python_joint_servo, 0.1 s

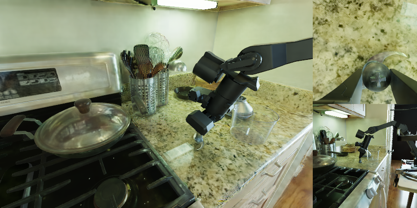R joints 23 125 106 -49 2 6, 475 193 77, 37 11 -92, 29 -96 0, 24. Camera 206 500 352, 79 -42 -44, -48 -88 -1
arm.servo_j([0.401, 2.176, 1.858, -0.862, 0.043, 0.099])
arm.gripper.move(0.024)

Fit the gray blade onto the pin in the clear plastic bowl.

arm.servo_j([0.396, 2.167, 1.908, -0.921, 0.041, 0.095])
arm.gripper.move(0.018)
